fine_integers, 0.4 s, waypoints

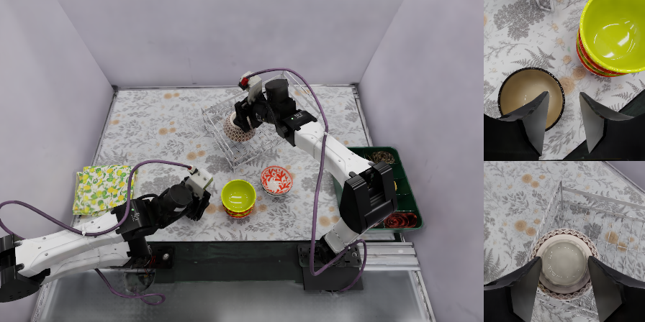R 406 -24 234, 58 70 -42, 76 -65 -4, 57. L 155 100 133, 62 -49 -61, -63 -77 -2, 38. Camera -127 -29 888, 48 1 -88, -1 -100 -1
40561,-2423,23358,-21107,-9365,-13181,5678,15512,10043,13298,24358,-8882,12134,3765

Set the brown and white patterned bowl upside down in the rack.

40871,-2112,20720,-21341,-10002,-13102,1628,15771,10907,12203,25076,-9675,12422,3838
